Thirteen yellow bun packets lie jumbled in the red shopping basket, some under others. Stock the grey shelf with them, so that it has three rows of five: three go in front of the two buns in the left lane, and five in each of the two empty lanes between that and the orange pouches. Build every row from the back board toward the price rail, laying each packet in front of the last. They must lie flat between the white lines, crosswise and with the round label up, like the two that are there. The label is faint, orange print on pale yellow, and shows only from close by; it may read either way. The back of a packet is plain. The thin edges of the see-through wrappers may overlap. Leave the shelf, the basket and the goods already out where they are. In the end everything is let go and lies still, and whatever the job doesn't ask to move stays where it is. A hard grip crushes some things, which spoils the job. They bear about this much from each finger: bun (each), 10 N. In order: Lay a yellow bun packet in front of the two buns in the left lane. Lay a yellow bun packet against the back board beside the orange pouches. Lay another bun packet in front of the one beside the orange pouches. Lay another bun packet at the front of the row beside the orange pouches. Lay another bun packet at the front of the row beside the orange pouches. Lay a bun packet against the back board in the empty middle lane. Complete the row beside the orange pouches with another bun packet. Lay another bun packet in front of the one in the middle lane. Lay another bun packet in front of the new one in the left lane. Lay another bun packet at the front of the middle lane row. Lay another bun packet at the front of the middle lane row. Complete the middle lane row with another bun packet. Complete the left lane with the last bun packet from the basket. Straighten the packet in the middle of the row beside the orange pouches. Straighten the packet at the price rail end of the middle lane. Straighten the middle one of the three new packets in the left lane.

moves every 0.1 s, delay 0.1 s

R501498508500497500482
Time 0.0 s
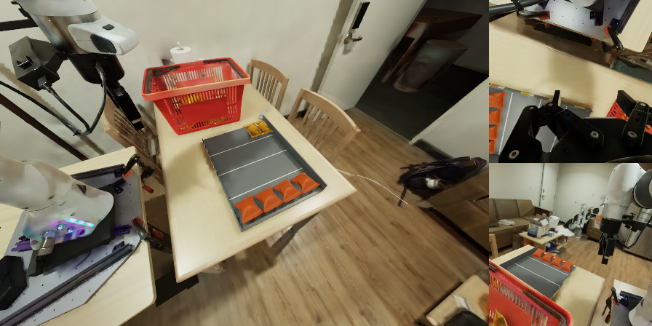C553 R422571340489599502429490570088e331479272

R502496517501495499482
R504491536502489498486
R507486552503484498500
R509481573503478498500
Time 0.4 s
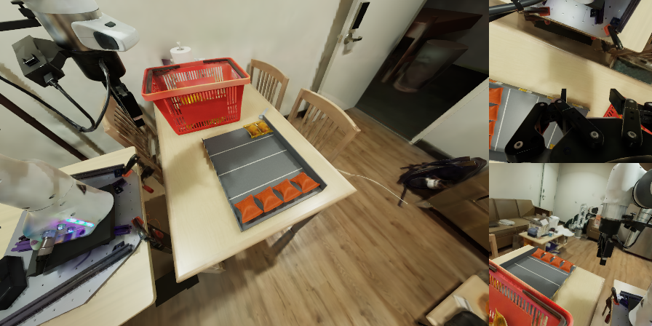C553 R422571342490599502427491568069e332479272

R512479587504474498500
R514482597503471498500
R515486602503469498500
R516492605502469499500
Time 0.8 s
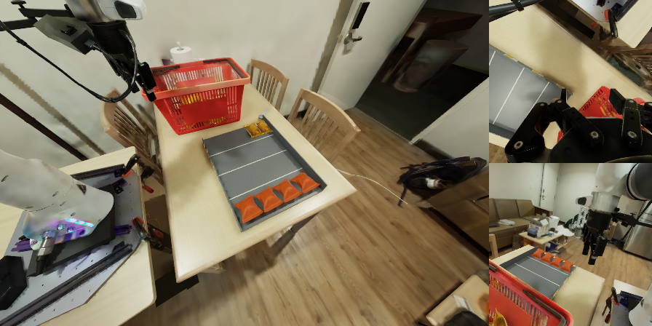C553 R424564366495600504411493546069e345472278

R516495606502469499500
R517499607502469499500
R517500608503468498500
R518502608503468498500
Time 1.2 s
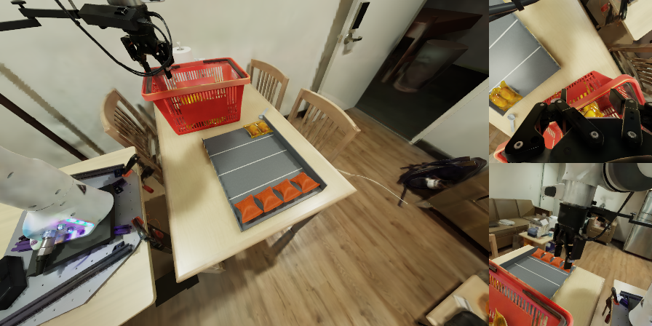C553 R427563394497600505401496517069e361467295

R518503608502468497500
R519503606501469496500
R520503604501470495500
R519502593501473496500
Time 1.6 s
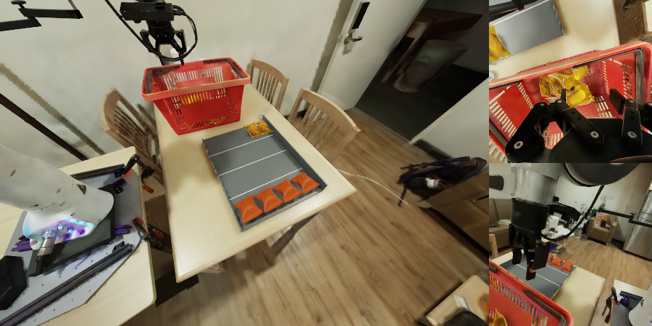C553 R429563420498600507401498490069e373468313

R517502582500476496500
R514500555500484497500
R511498533499490498500
R508495515499494499500
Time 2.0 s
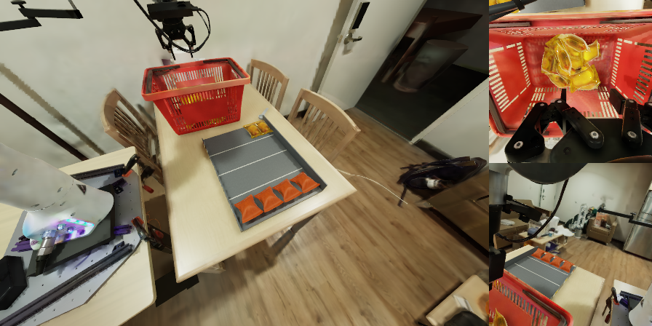C553 R432566445500600509406503466069e383475330

R506493506499496499500
R504492503499497499500
R504493501
R503495501
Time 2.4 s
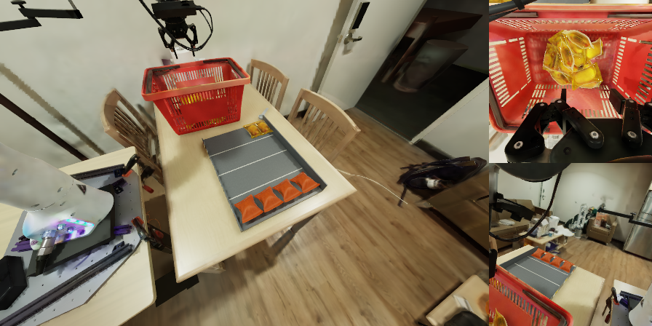C553 R433565447500600508407503463069e385477333

R502498501
hold
R500502501
hold
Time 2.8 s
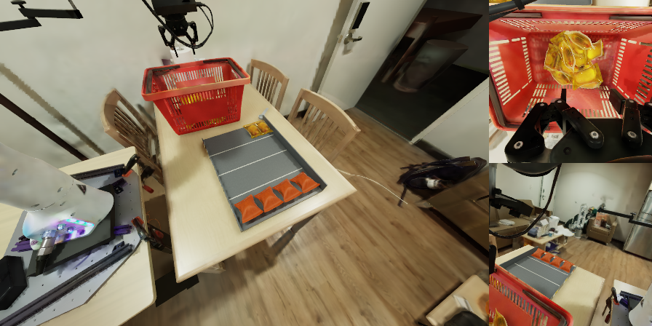C553 R434564447501600508408503462069e385477333

hold
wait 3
R500503501500503501500
R500506502500506503500
R500513505499512506500
